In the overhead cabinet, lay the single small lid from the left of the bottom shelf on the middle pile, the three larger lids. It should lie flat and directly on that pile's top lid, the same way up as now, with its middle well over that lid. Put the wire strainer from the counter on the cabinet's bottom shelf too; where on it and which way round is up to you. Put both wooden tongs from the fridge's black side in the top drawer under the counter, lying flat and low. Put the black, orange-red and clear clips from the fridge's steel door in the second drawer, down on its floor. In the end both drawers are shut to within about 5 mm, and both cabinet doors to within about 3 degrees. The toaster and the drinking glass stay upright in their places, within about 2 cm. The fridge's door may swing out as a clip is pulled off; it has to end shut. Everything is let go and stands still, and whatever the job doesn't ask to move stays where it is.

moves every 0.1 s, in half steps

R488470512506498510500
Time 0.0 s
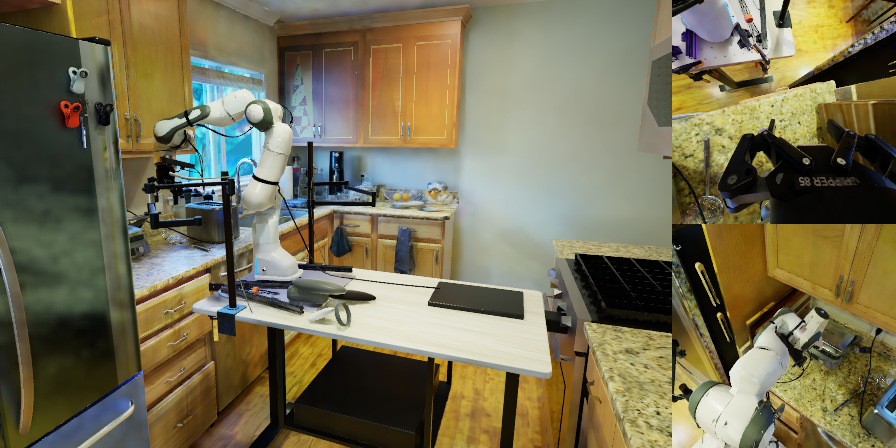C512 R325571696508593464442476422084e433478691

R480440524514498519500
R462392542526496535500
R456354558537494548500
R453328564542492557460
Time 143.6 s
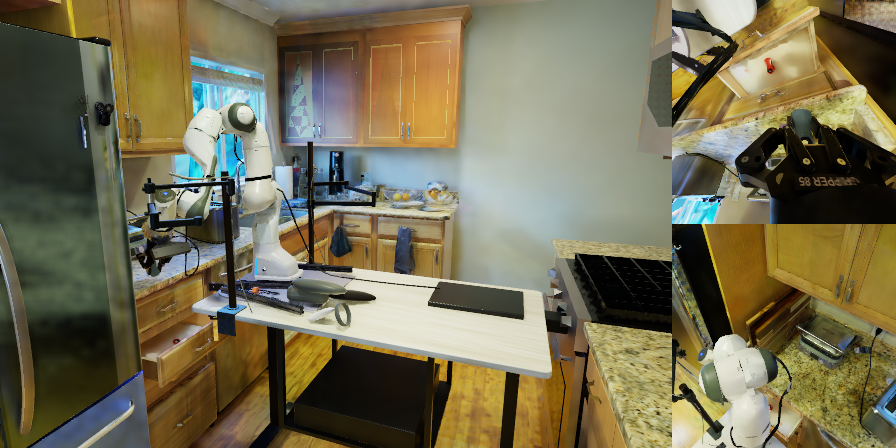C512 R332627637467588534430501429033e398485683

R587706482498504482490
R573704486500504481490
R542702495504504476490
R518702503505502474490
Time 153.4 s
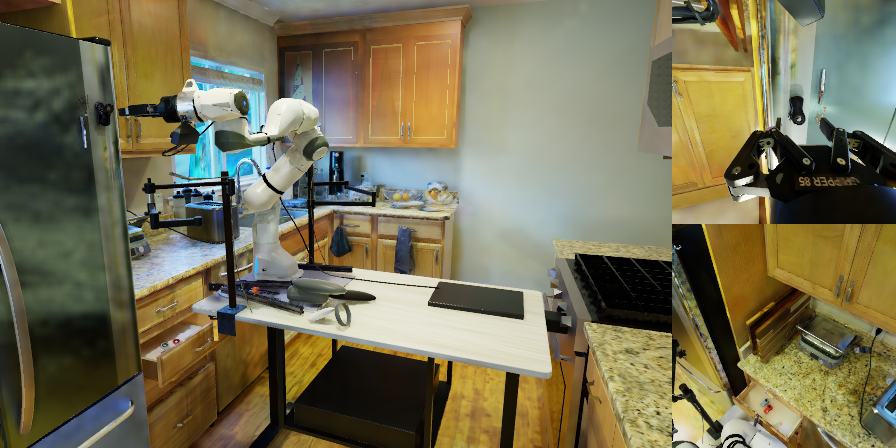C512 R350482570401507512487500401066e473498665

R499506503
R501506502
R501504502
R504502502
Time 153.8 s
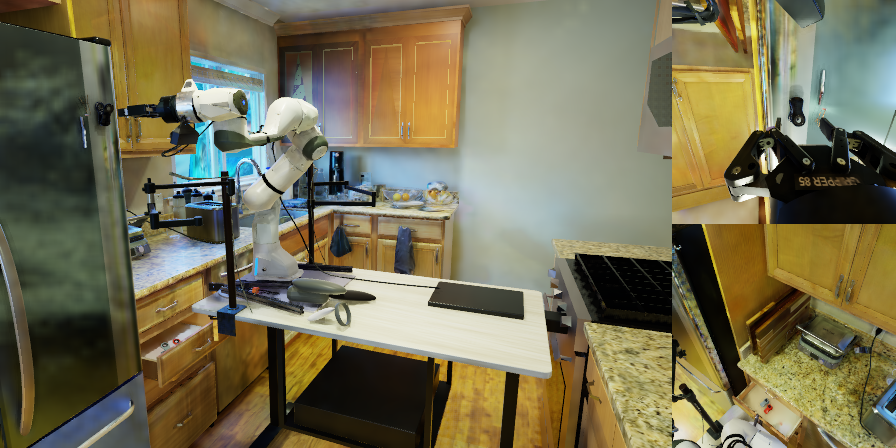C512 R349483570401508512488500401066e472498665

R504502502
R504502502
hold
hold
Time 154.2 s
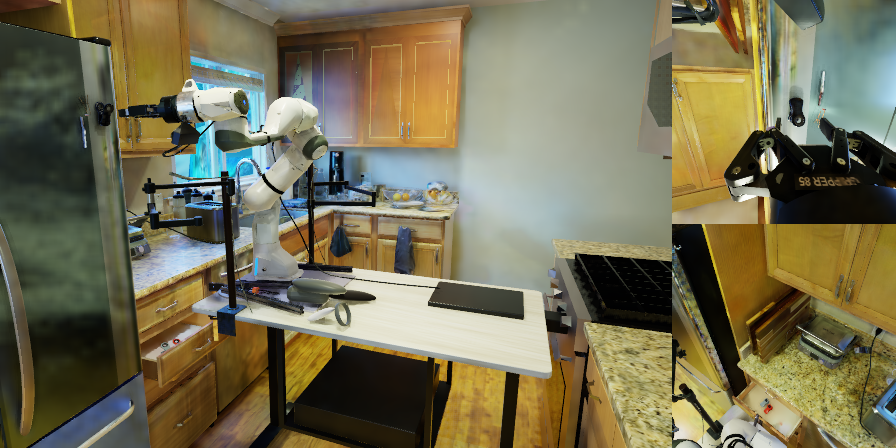C512 R350483570401508512488500401066e472498666

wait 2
R474502504
R449506508
R425508511
R409508509
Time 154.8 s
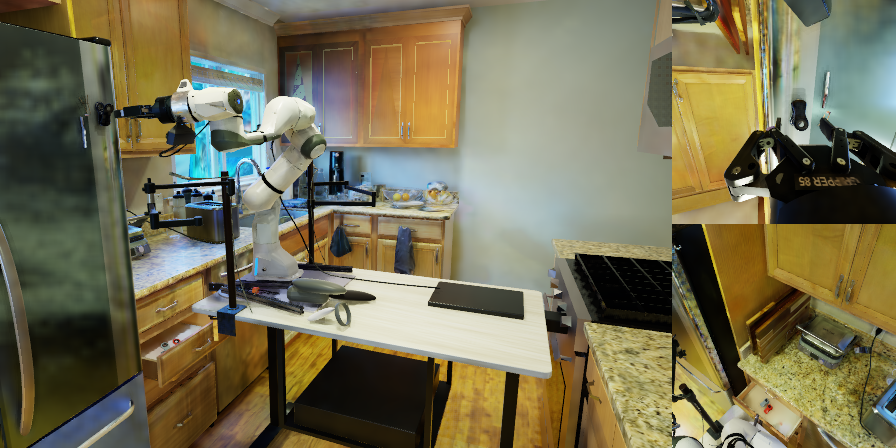C512 R345484572401509514486501401066e470497665

R414508506
R427508503
R443508500
R457508496
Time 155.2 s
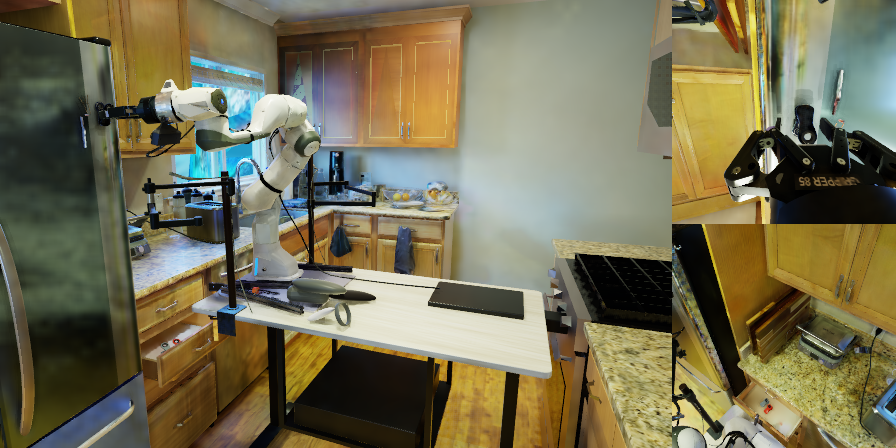C512 R335484573402510514486501401066e466495662

R472508493
R483506492496498505500
R489504490496498505500
R494502490496498505500
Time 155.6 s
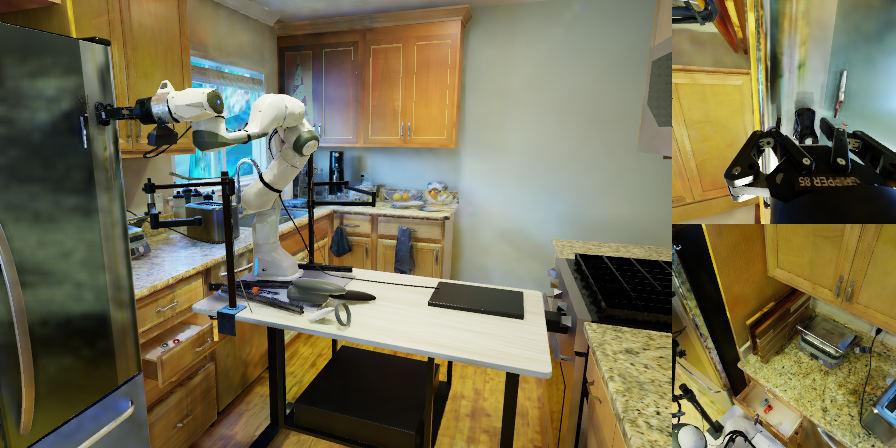C512 R332485574402511514486502401066e464494662

R494502490496498505460
R493500493496498505460
R493500493499498506460
R495498496500498504460
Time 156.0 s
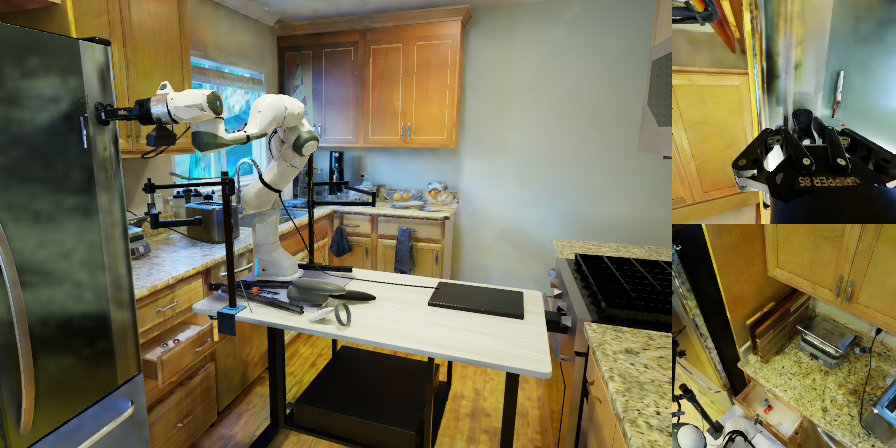C512 R331485572401510513487500401039e464495661

R497498499499500503460
R498498504499500503466
R498498504501500502467
R498498504501500502467
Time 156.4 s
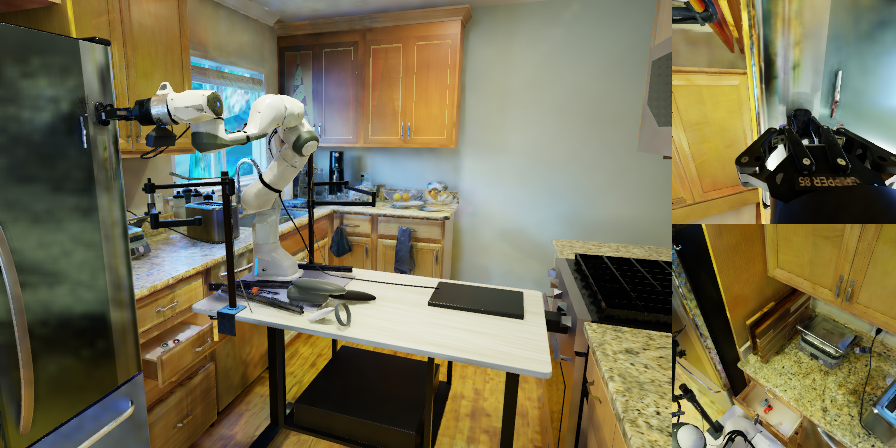C512 R331485572401509512488500401033e464495661

R498498504501500502467
R498498504
R498498504
R498498504
R498498504
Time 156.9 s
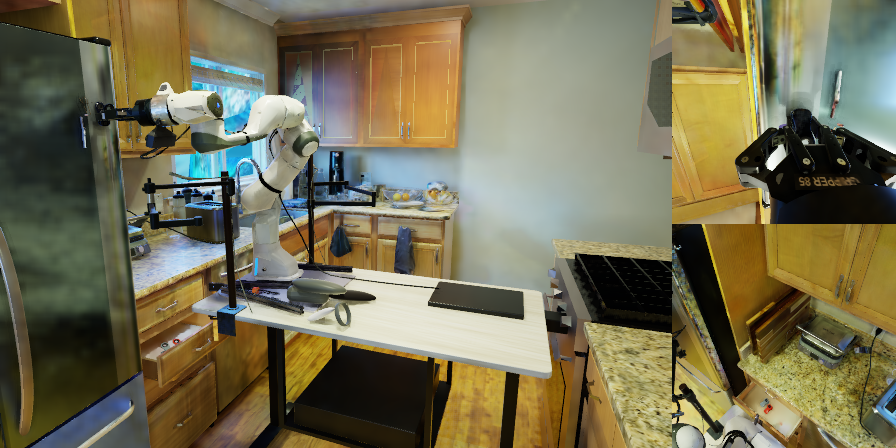C512 R331485572401509512488500401033e465495661

R498498504
R498498504
R498498504
R498498504
R498498504
R498498504
R498498504
R498498504
R520496502
R539496499
R574498502497504495490
R608500504494508490490
R617520527483518473490
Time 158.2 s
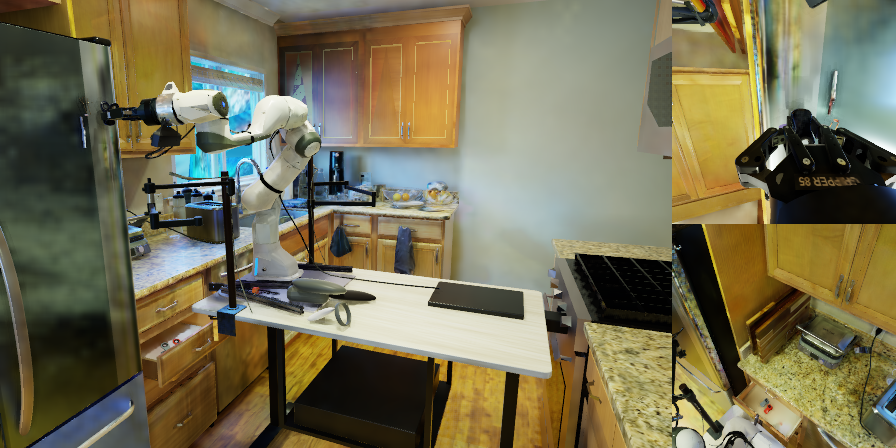C512 R335485572401509513487499401033e466496662

R610534550475526459490
R581544567470532448490
R558552572469534442490
R546558571468534437490
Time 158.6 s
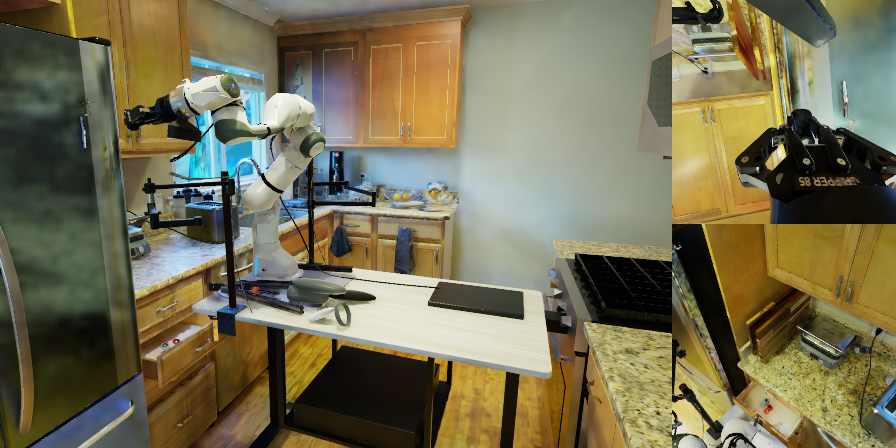C512 R349490582408530527468487406033e469495666

R543564565466530434490
R541572566465530432490
R539578568464530430490e449460531
R529598578464530430490e454462540
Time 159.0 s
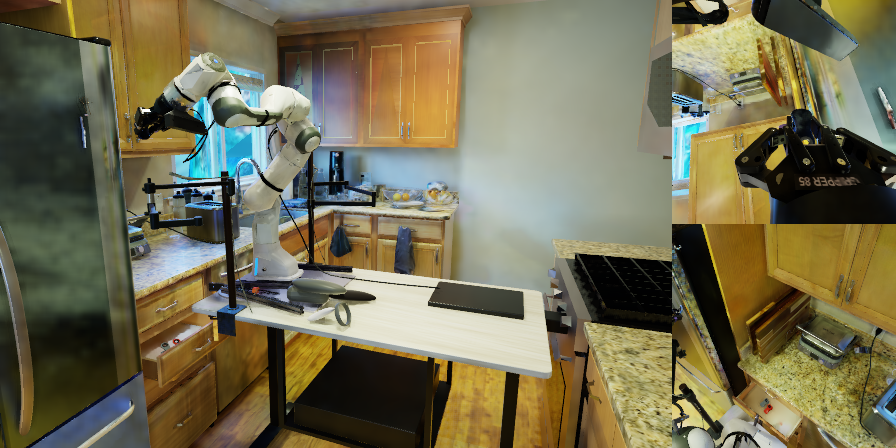C512 R350498595426558534448482417033e465492668

R520614586466530429490
R503632597472526435490
R487648602477522439490
R475660600485516448490
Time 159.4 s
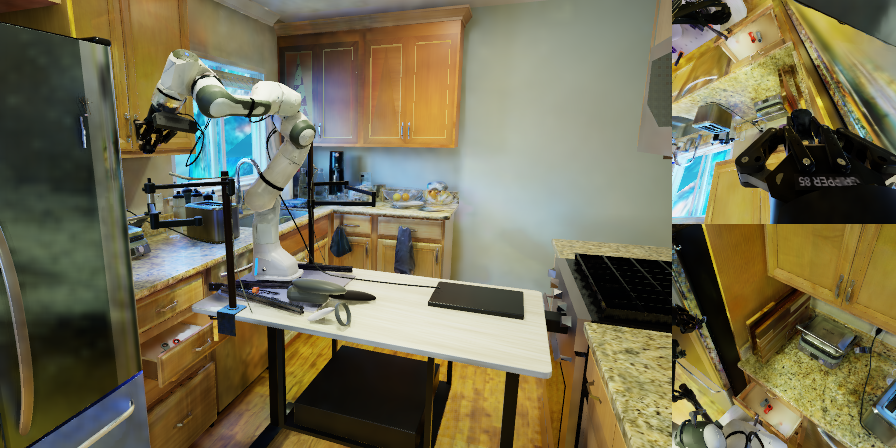C512 R345512611448579534431485429033e460488673

R464662595489512455490
R454660585495506461490
R447658582498500466490
R443656575500496469490
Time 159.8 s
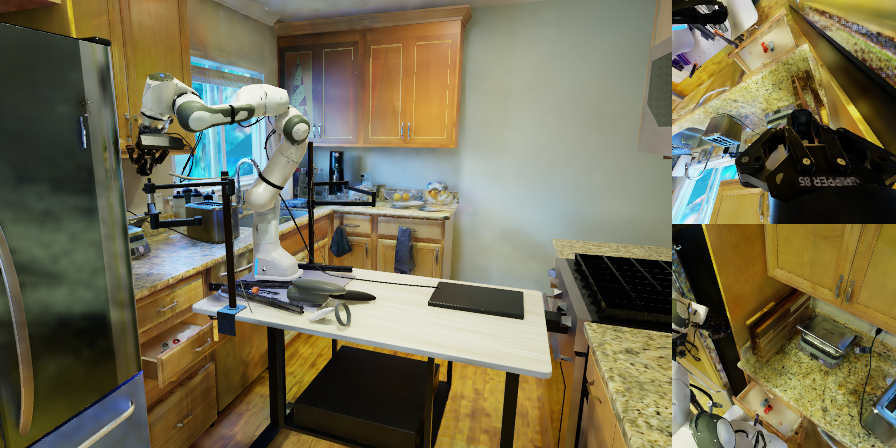C512 R334533628462586534424493435033e455485675

R438654575502496473490
R441658572504494476490
R443662568507494477490
R456674558507494477490
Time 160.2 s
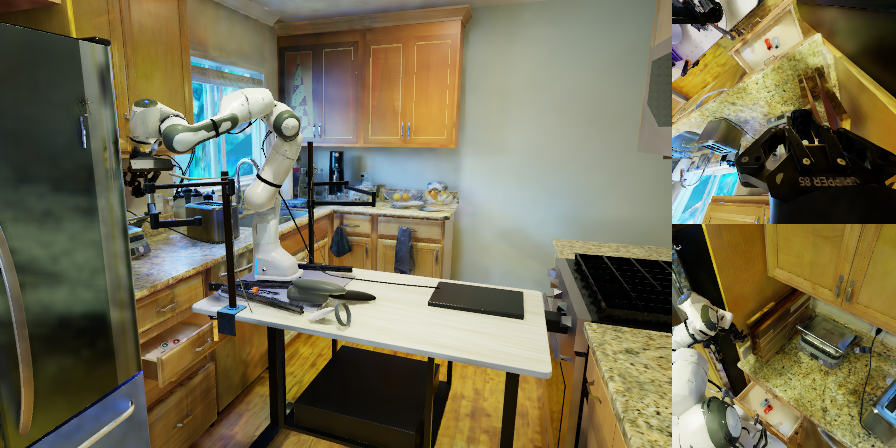C512 R321553641469588536422499437033e446483675

R467684546505494478490
R488694526504494479490
R505702509504496479490
R532702487503498482490
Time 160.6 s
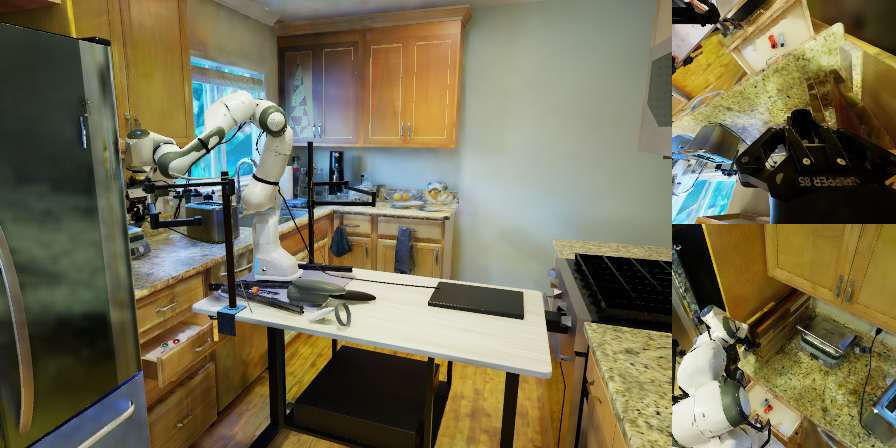C512 R316579649475589538423505437033e433480676

R552702470501498483490
R574696452498498485490
R587690442496498486490
R596684434496498486490
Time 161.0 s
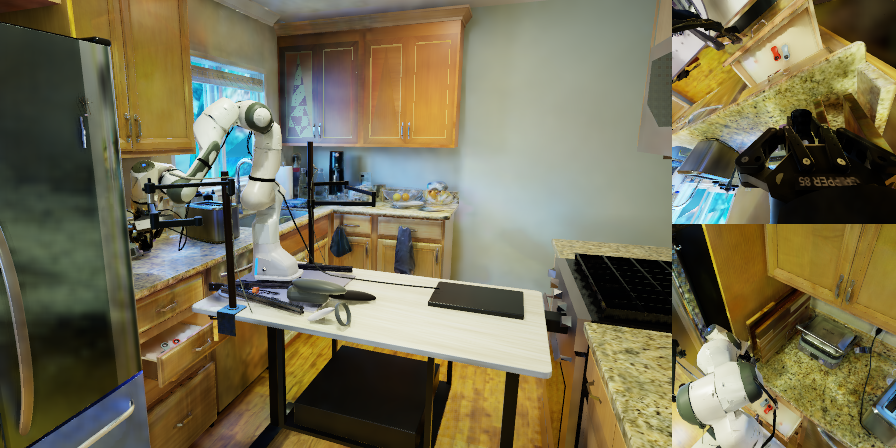C512 R323605646477589538422507437033e417480680

R599682432493498485490
R598686430492498484490
R599692432490496480490
R592696439491496477490
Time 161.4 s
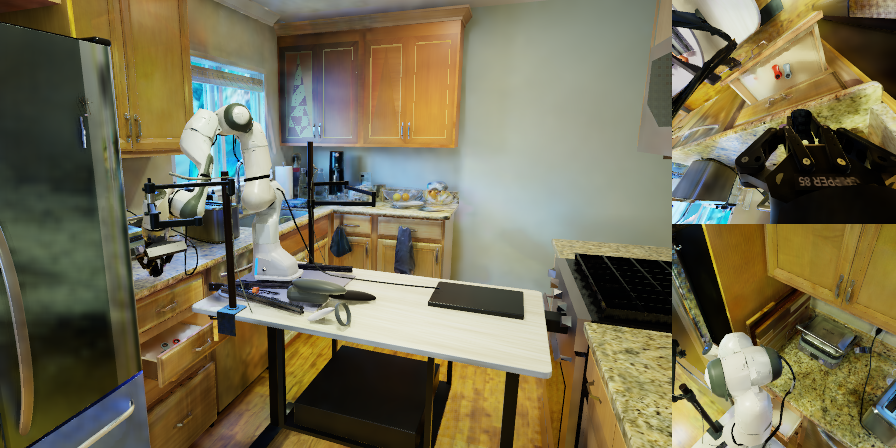C512 R332626641478590536423506437033e398484685

R585698448494494475490
R562696467495492473490
R540694480497488472490
R515688493501490476490
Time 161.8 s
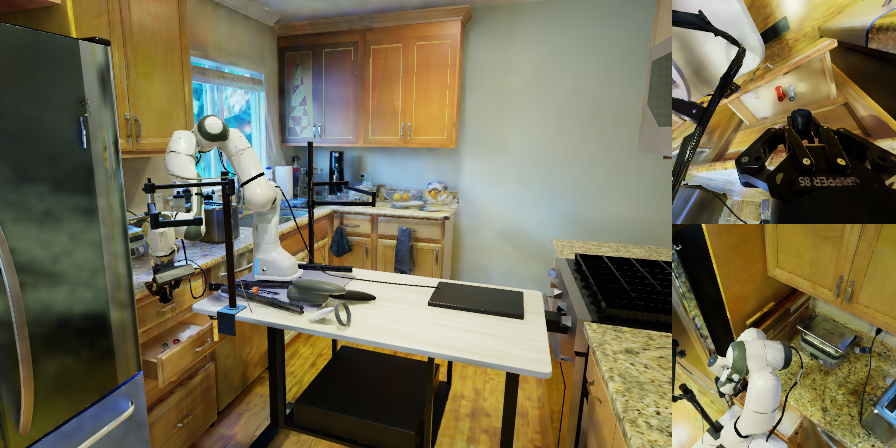C512 R340654638486594531426511434033e372500687

R501682502505494481490
R494670501509502488490
R490658499513506494490
R487650498516506499490
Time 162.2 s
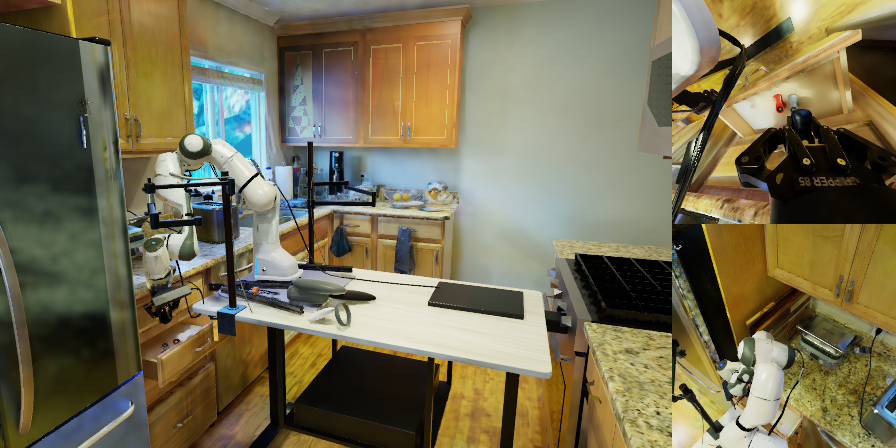C512 R337673641491594532425515435033e359516686

R487646501519504505490e450628423
R492638502518498506490e462618423
R498632504515492505490
R504622500509484504490
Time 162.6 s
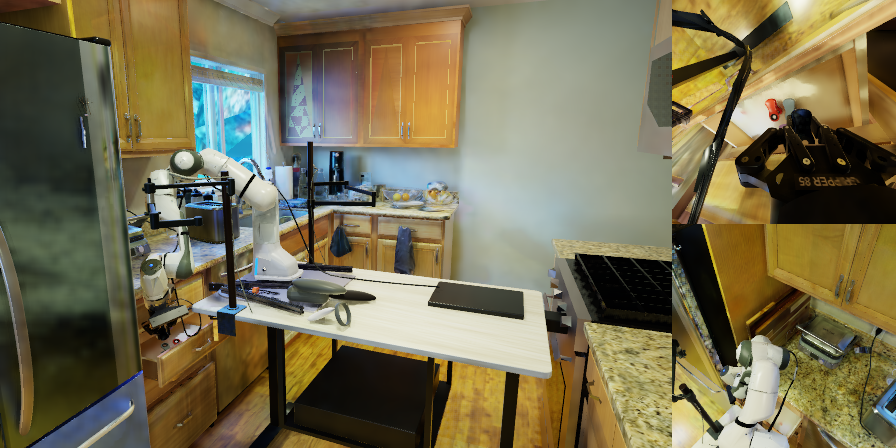C512 R332691643490592537423516438033e352530679

R509614499507480503490
R513604499503476501490
R516596499503476501490
R518584498502478499490
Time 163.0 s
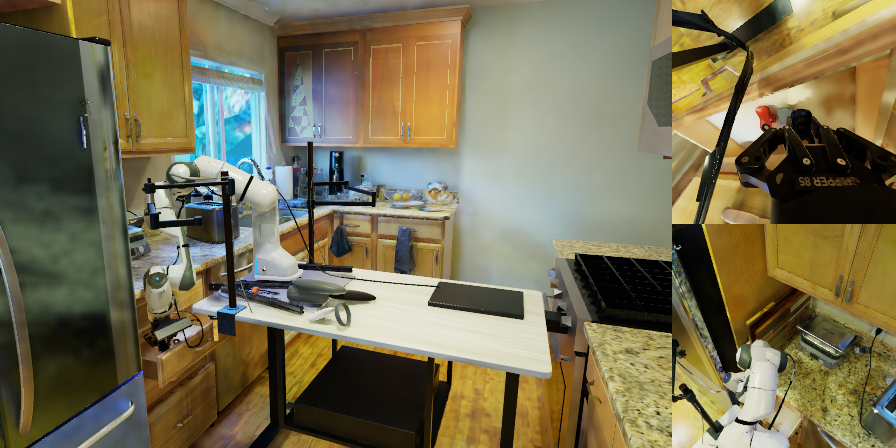C512 R331705645484592535429514431033e350541676

R518572496502478499490
R519554493502484499490
R518538491504488500490
R520526490504492500490
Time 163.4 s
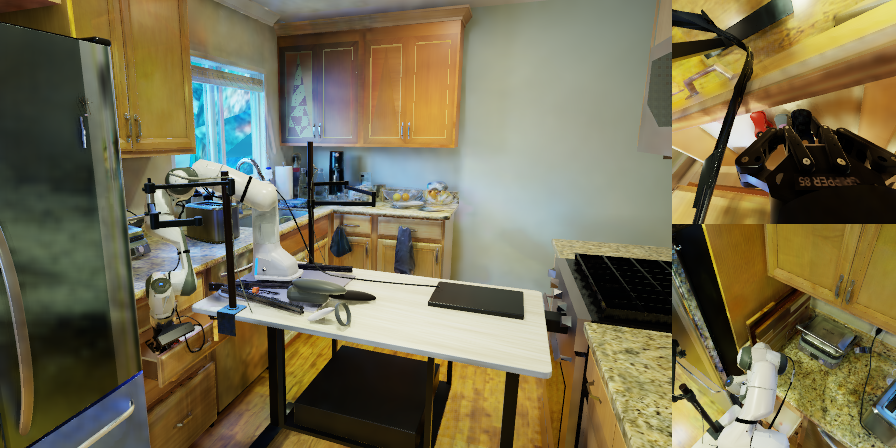C512 R331710645483593533432513428033e349546676

R520520490506492501490
R521518492507492500515
R522518494506492499515
R518518496506494499515
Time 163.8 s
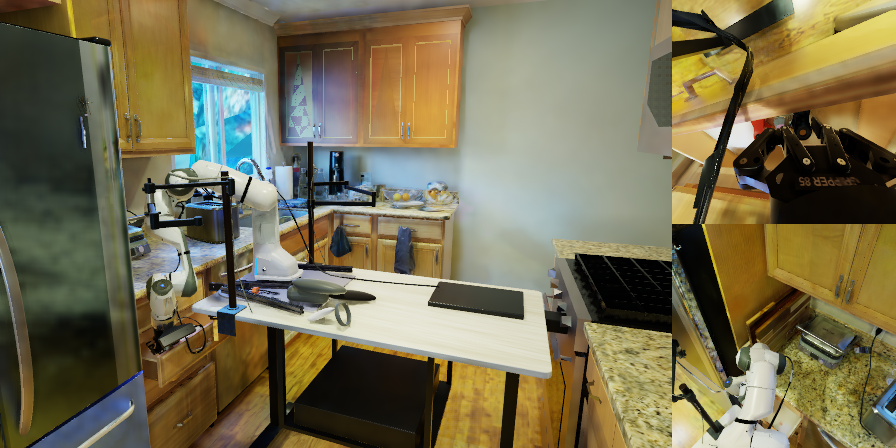C512 R332711644482593533434514426039e349547674

R512512500504496500509
R505506504
R499502506
R497498507
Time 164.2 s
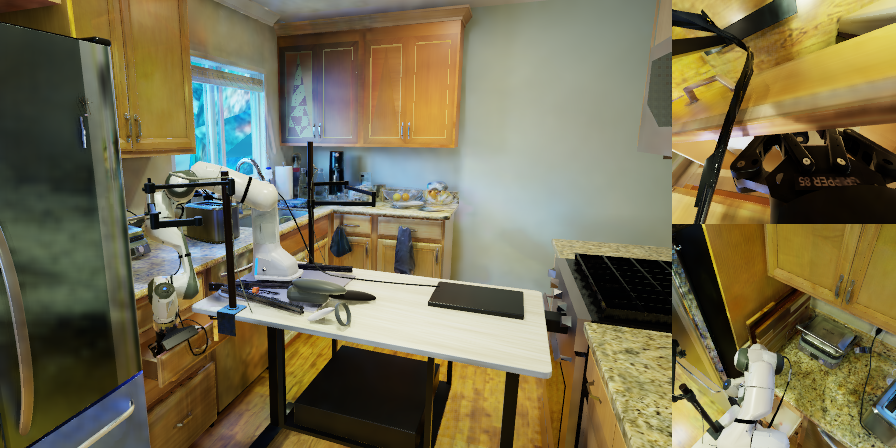C512 R334713644482592534435515425048e349548672

R498496504
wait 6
R502496499
R503496498
R503496498
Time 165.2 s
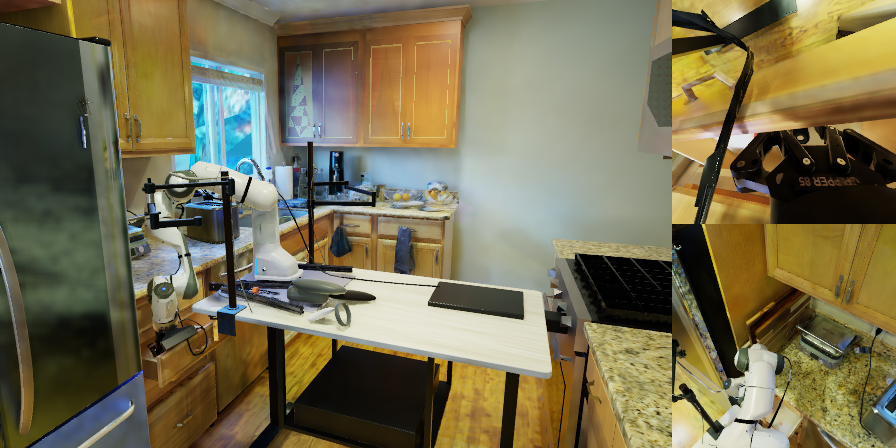C512 R333713644482592535435515426048e349548673

R503498498
hold
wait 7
R499478494500504500500
R499460487499508498500
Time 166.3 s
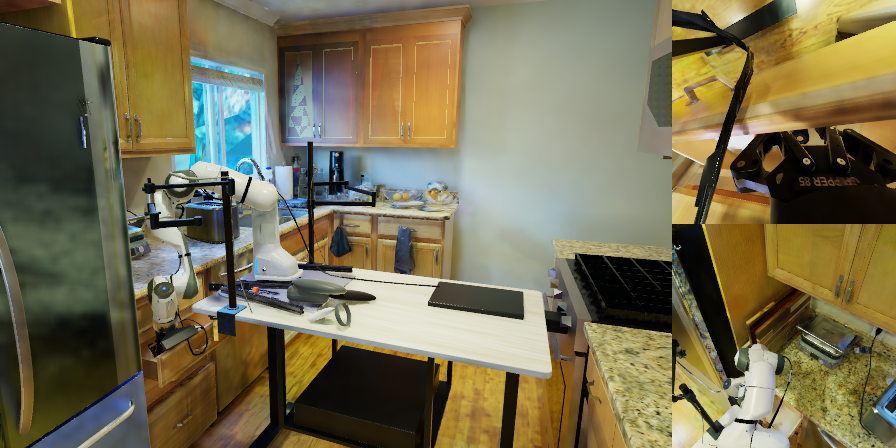C512 R334713644482592534435515426048e349548673

R500430477498514497500
R503404470498518492500
R507382465496512490500
R512368462494504490500
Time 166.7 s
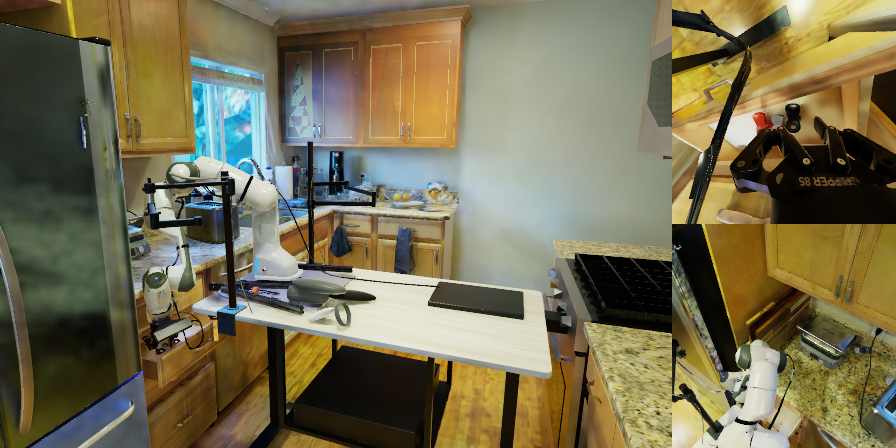C512 R333703638486593533430514430048e350541675

R541382452492494484500
R570400443492486479500
R603438434492480475462
R622470427491478470462
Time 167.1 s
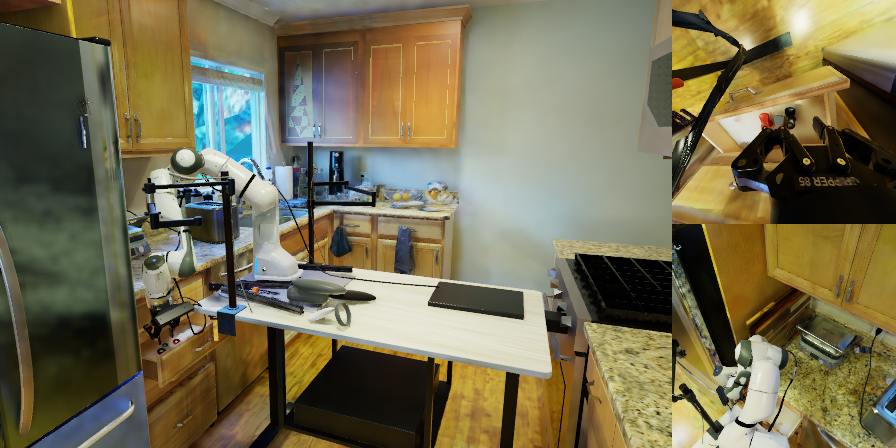C512 R342687627493596527436517425040e353530678

R609520437493478474465
R587560447494478478475e492554453
R549596465497482483484e488580446
R521620473498484489494
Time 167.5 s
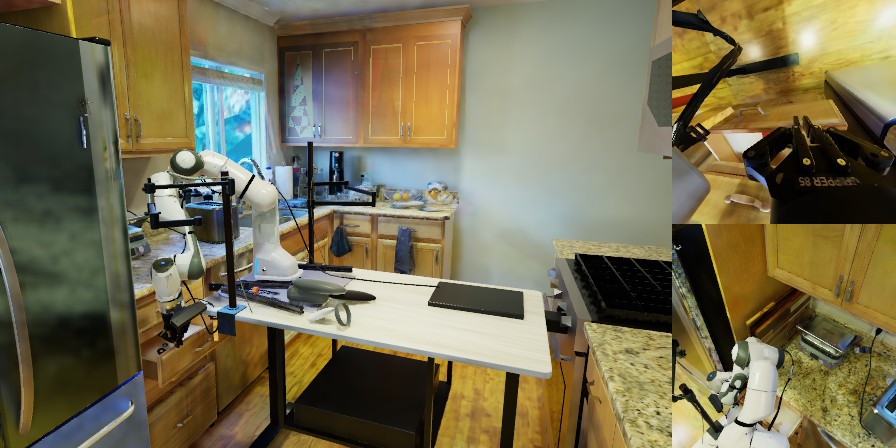C512 R356691622499597525447521418009e353533674

R483606487499488498500
R456584494500488504500
R436558502503488512500
R423540508504488518500
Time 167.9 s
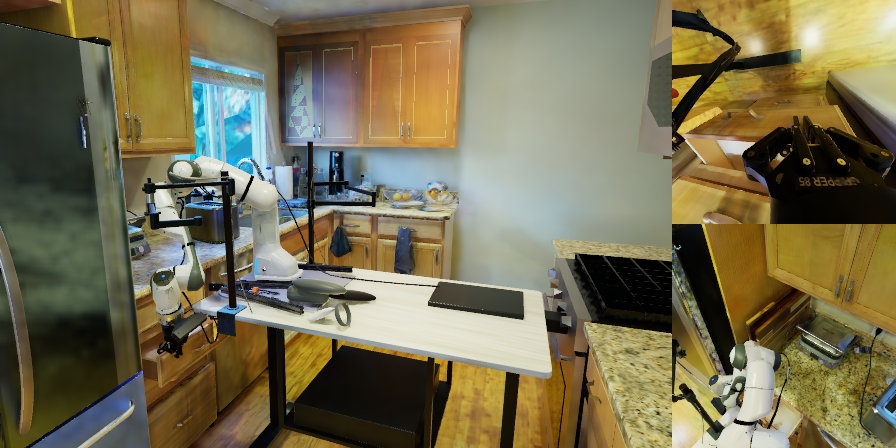C512 R353701623497596527452522415010e352540669

R397530519510484531500
R367526532515480543500
R350524543518484548500
R343518547518488548500
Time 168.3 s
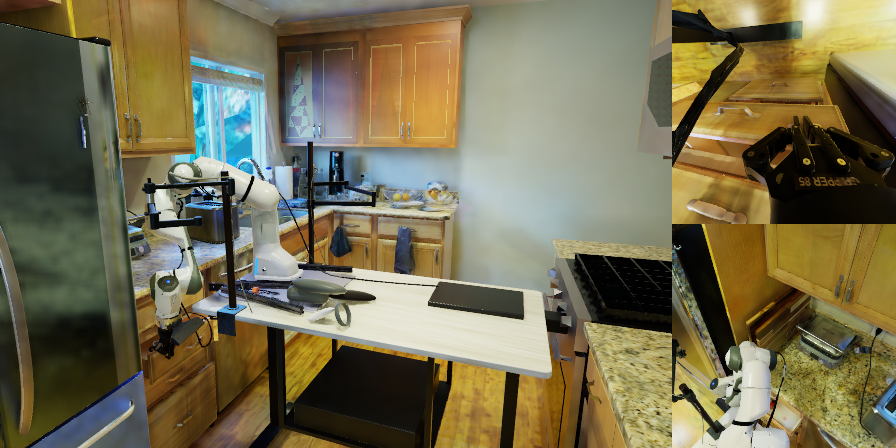C512 R341704628480593531457520412010e353541665

R350514545516494544500
R359514542512498542500
R384514533509500534500
R407514524505500527500
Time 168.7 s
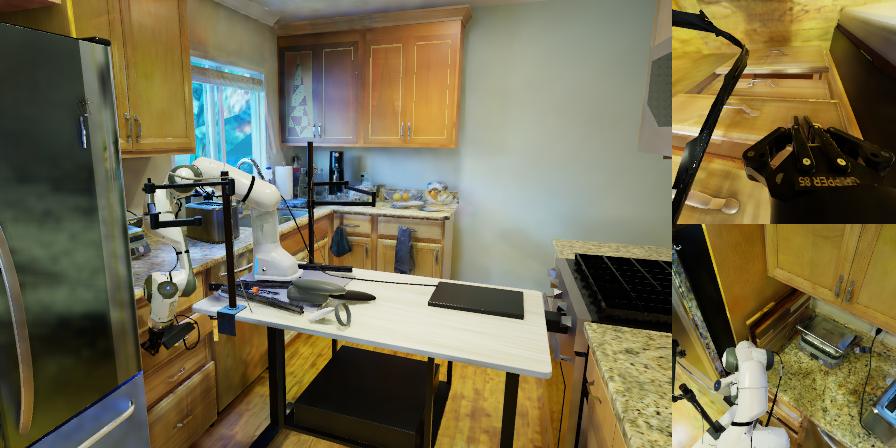C512 R324704635463586535456518412010e354542662

R426516517504500521500
R437516513503498517500
R445516510503498517500
R447516509502498515500
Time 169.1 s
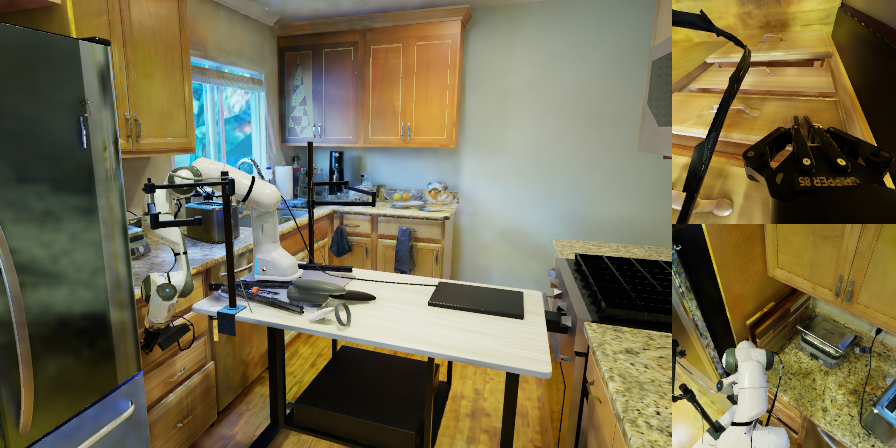C512 R318704637458583536456516412010e354543662

R455516507501500513500
R463516504502500511500
R469516500502500508500
R474516500502500508500
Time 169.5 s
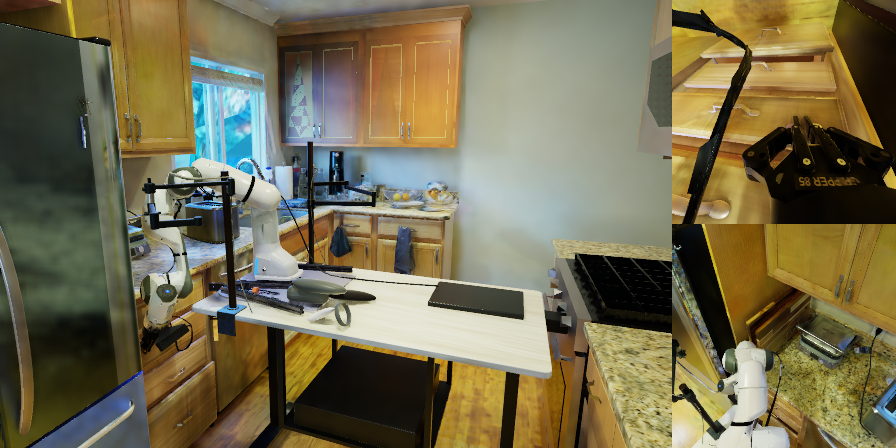C512 R316704638456582536455515412010e354544662

R476516499501500506500
R476516499501500506500
R477514497
R480510498
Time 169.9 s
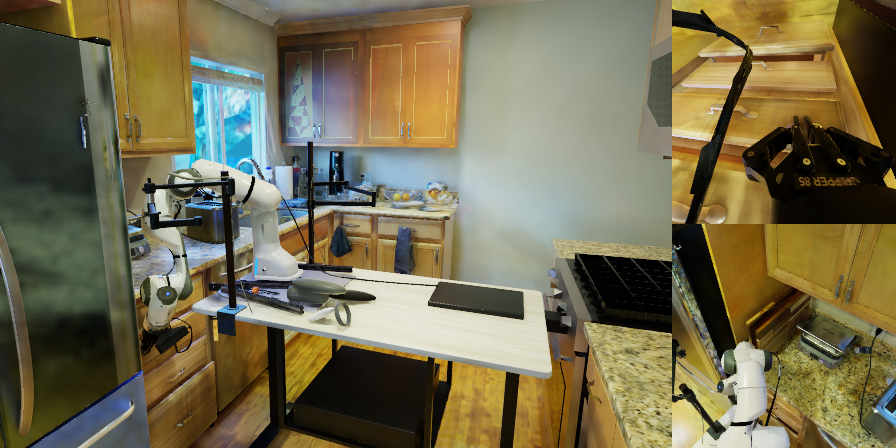C512 R316705638455581537455515412010e354545660

R481506500
R482504502
R482502502
R482502502
R500490496
R517480490
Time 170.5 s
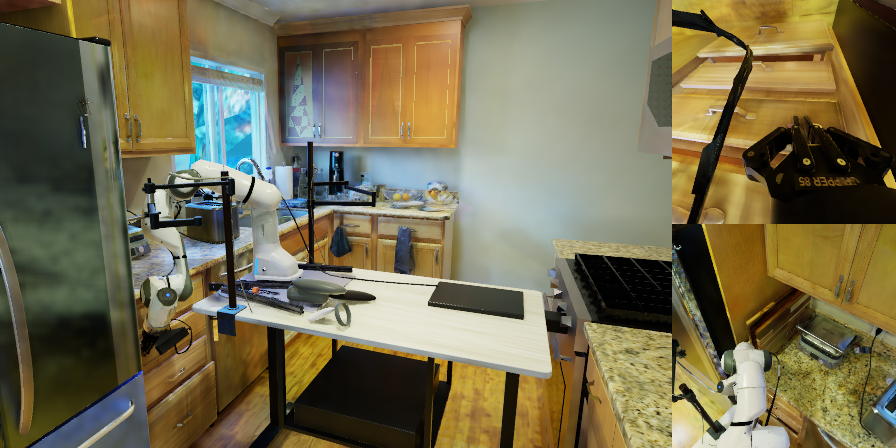C512 R316706637455581537455515412010e354546660

R544460480495506496500
R571438470491512489500
R592424470488516481500
R604416474487518475500
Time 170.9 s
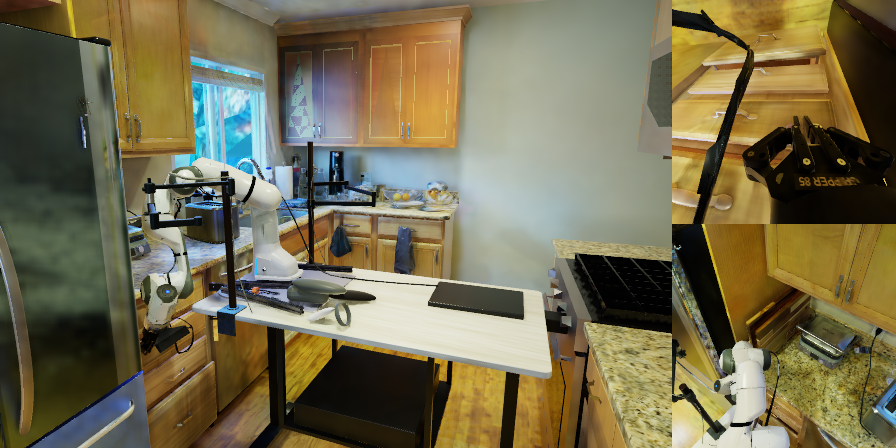C512 R320702633458583536451513414010e355542660

R599420481486516473540
R591428491488514472540
R581440497490510476540
R574448499491508477540
